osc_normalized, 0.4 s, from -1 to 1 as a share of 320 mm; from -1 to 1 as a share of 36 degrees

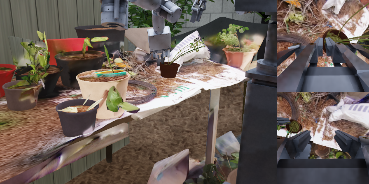R 517 -462 301, 24 7 -97, 26 -97 0, 62. L 532 -208 127, 37 -54 -76, -71 -69 14, 7. Camera -296 836 399, 65 -70 -30, -73 -68 0

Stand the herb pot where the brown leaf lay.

[0.000, 0.000, 0.000, 0.000, 0.000, 0.000, -0.71, -0.007, -0.013, -0.004, -0.002, -0.002, -0.019, 1.00]
